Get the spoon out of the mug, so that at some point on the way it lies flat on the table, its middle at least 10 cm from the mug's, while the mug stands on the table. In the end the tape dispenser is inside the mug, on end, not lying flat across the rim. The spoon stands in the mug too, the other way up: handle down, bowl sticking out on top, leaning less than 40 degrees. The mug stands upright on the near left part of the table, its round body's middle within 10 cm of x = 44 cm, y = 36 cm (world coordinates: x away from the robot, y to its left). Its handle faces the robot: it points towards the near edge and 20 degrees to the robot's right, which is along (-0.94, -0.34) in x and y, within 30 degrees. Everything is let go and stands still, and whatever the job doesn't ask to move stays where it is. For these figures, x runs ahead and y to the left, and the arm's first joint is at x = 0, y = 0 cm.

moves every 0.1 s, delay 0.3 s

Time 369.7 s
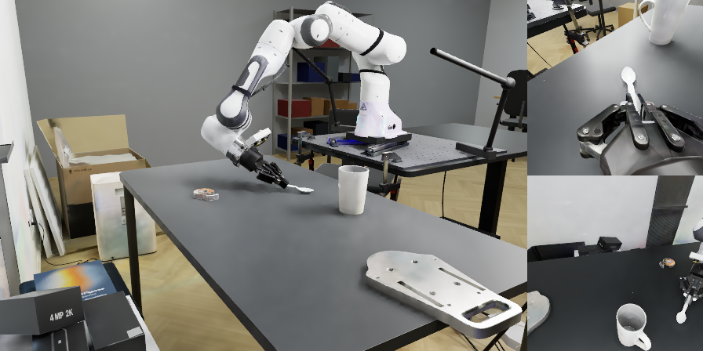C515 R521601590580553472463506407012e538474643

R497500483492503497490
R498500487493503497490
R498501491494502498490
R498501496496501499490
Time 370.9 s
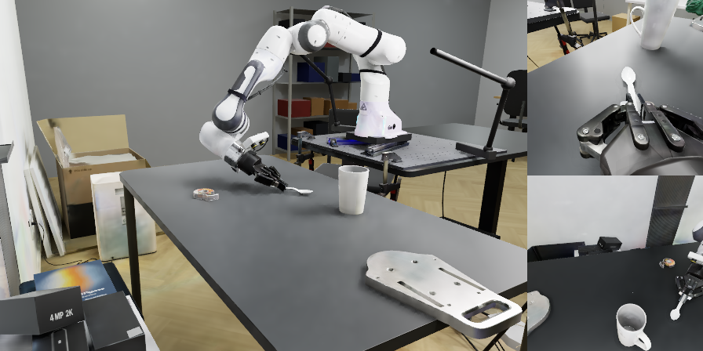C515 R519601586581548465461500408012e537479644

R501499501
R501499502
R501499502
R501499502
R501499502
R501499502
R501499502
R501499502
R502500503
R502500502
R502500502
hold
R500500500500500500540
R500500500500500500540
R499501500500500500540
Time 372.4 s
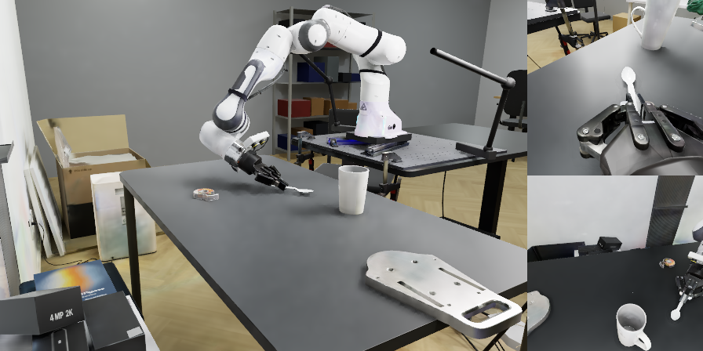C515 R520601586581548466461500408012e537478644

R500501500500500500534
R500501500500500500521
R500501500500500500509
hold
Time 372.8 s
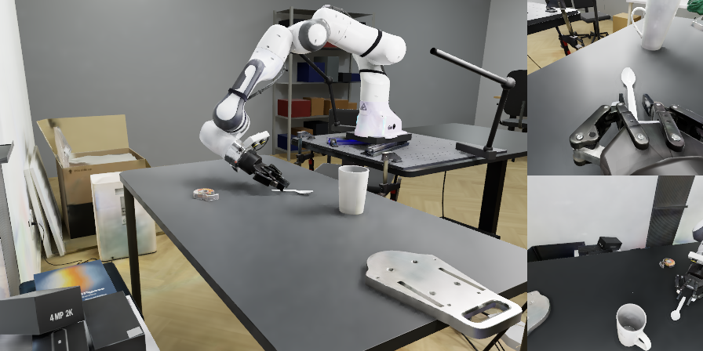C515 R520601586581548466461500408043e537478644

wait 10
R495485501
R491469503
R479460500504504505500
R469455497509507509500
R463463494513510513500
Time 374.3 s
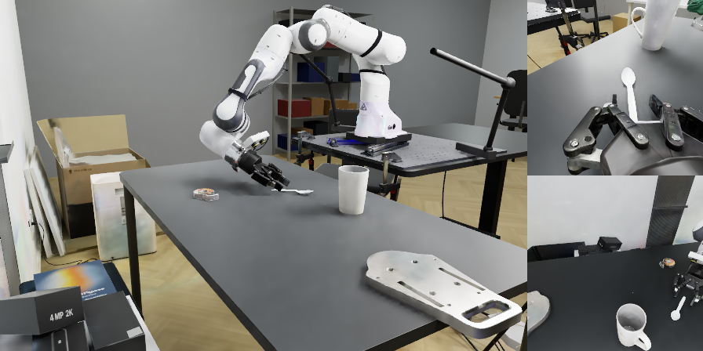C515 R520600586581548466461500408058e537477644

R462475490515512515500
R464486488517513516500
R465494486517513516500
R464496486517514517500
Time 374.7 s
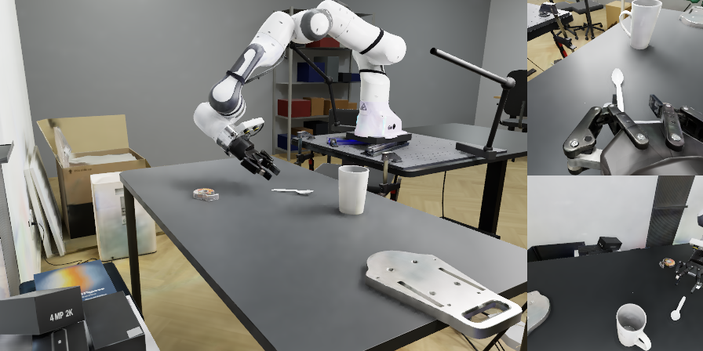C515 R509590585573558464454503411058e539468644

R463496486516514517500
R461495487516514517500
R461493488516514516500
R460493488517513516500
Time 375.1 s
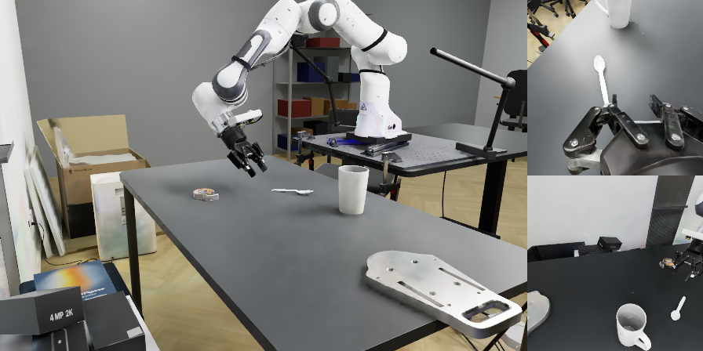C515 R495588579554578468440508420058e544460639

R459494489517513517500
R457494488518513517500
R456494487517512517500
R456495486516511516500
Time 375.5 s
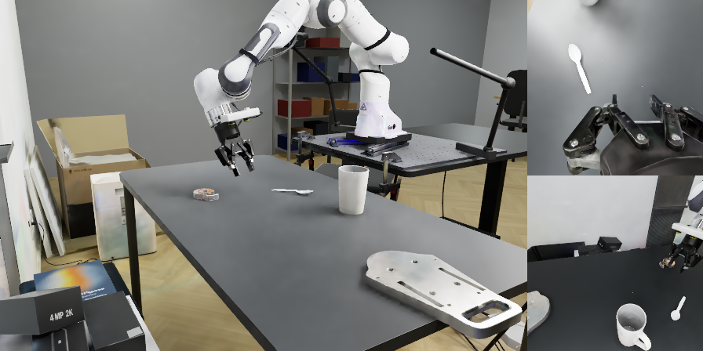C515 R484587575536590474428509432058e549457633

R459497486515510515500
R462501488513509513500
R471506491509505509500
R474508492508504508500
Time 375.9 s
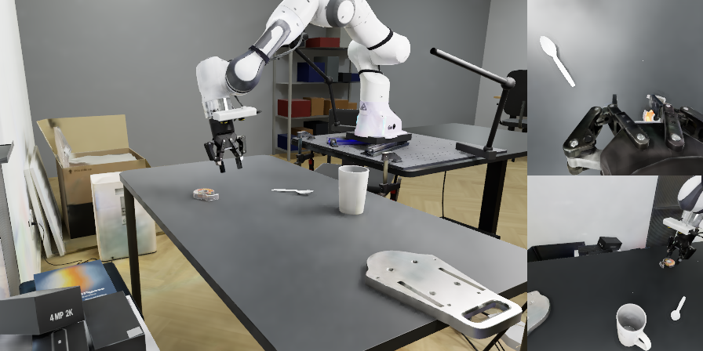C515 R475584572520597484419507442058e553457627

R475508494507504507500
R476506494507504507500
R478505492507503507500
R480505492507502507500
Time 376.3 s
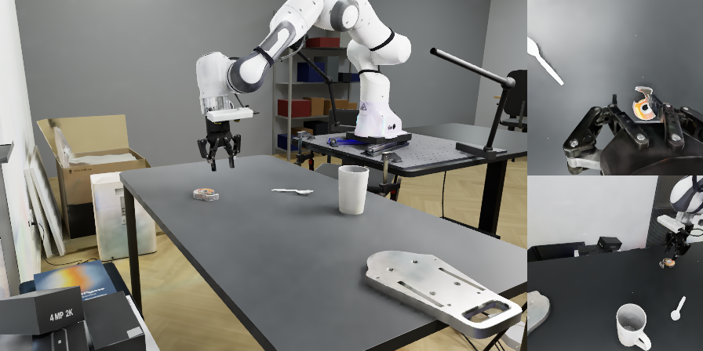C515 R469583570511599491415504448058e555459623

R481505491507502506500
R481505492506502506500
R482505493506502505500
R486506494505501504500
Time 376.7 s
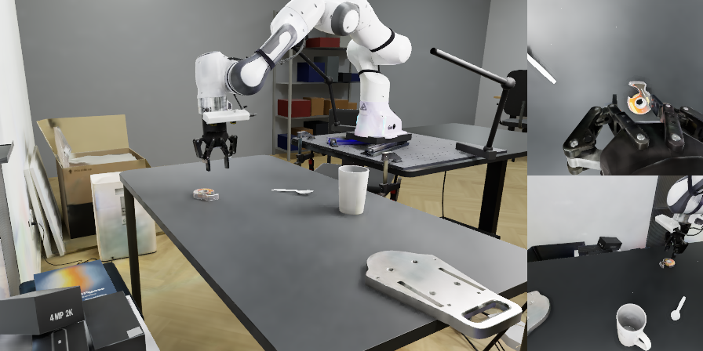C515 R465583570506600495413502451058e556462621

R489506495504501503500
R492506496504500502500
R492505497503500502500
R493504497503499502500
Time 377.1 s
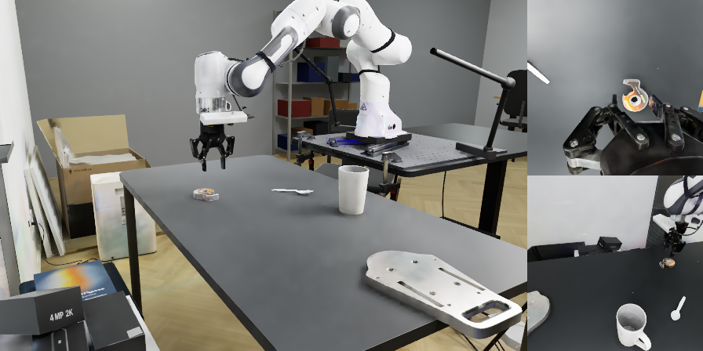C515 R462583568502600497411500454058e556464620

R493504497503499502500
R494503496503499501500
R495502496
R497500496
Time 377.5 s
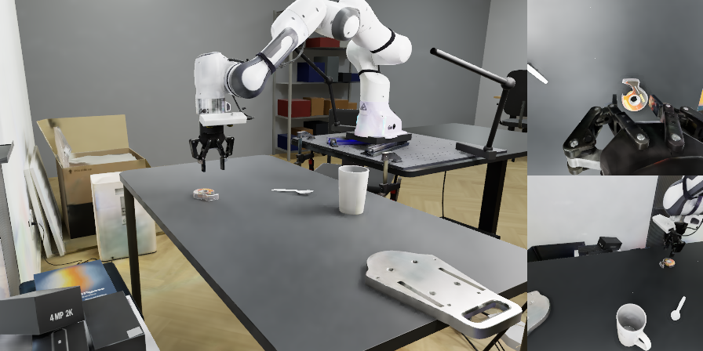C515 R461583569501600499411500454058e556466620

R498499498
R499498500
R501498501
R501498501
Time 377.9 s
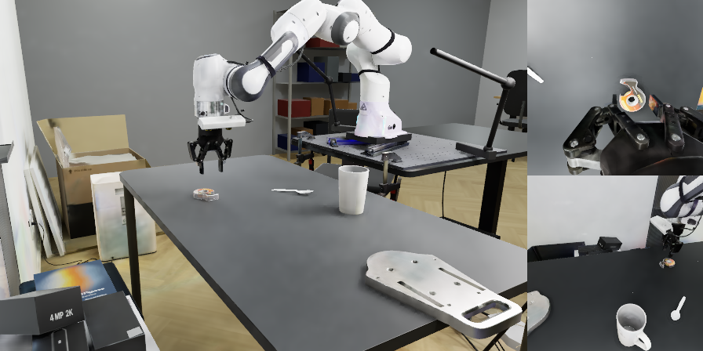C515 R460585567500600501412500453058e555468619

R502499501
R502499501
R501499501
R502499501
R501499501
R501499501
R501499501
R501499501
R502499501
R502499501
R502499500
R502499500
R503513497
R504527493
R504537491
R500542492
R495541491
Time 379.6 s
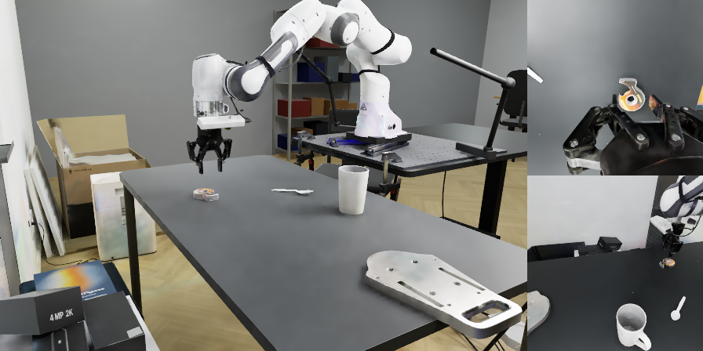C515 R460585567501600501412501453058e555470619

R490535490498500503500
R488528490498500503500
R488523490498500503500
R489520490498500503500
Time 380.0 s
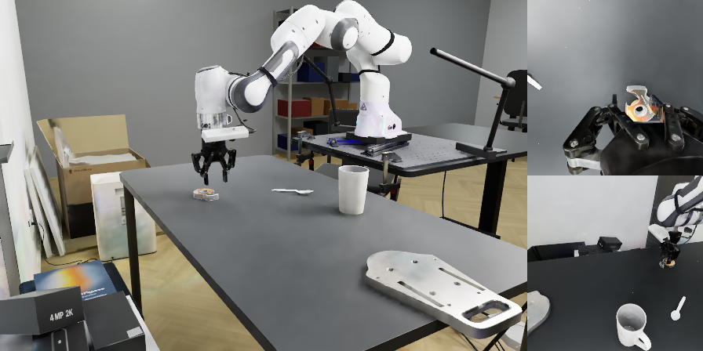C515 R463595567503600502412504453058e554474618

R489518491498500503500
R490518491498500503500
R490518491498501503500
R491519492498501503500
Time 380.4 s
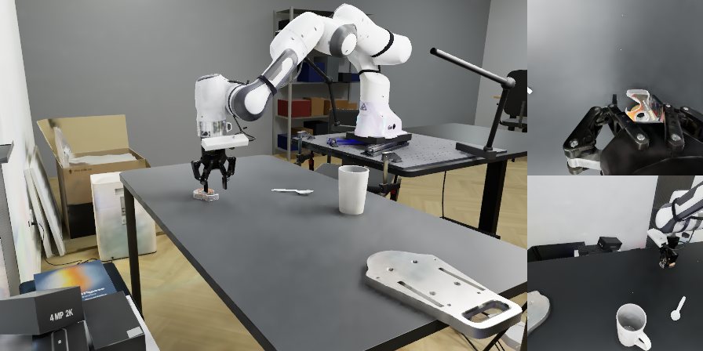C515 R463600567503600502412503453058e554479618

R491517492498500503500
R491514492498500503500
R492514493498500502500
R492514493498500502500
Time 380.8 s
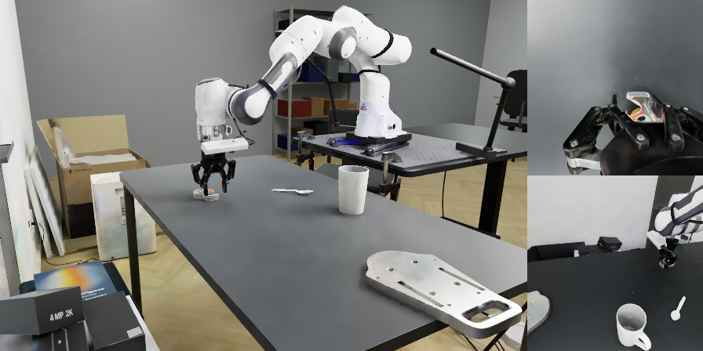C515 R463602567502600502412503453058e553481618

R493514493498500502500
R493514494498500502500
R494513494
R494507495
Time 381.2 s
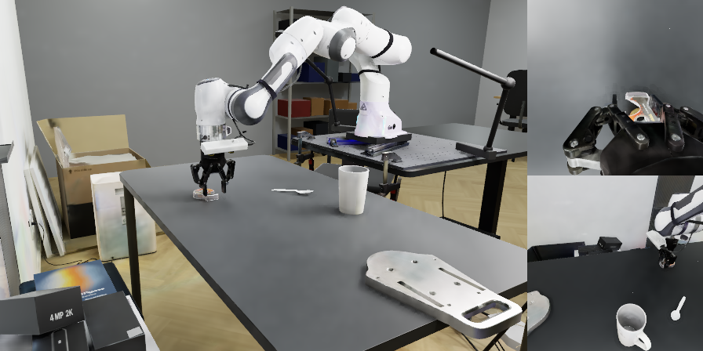C515 R462602566502600502412503453058e553482618

R495500495
R500500500500500500500
R500500500
hold
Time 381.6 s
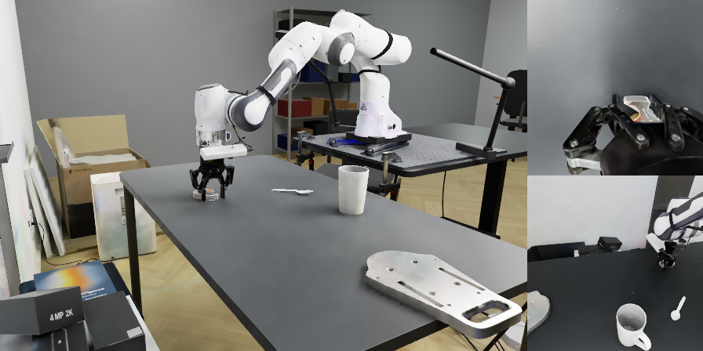C515 R461606566501600501412501453059e552485619

R502499501
R502499501
R502499501
R503496500
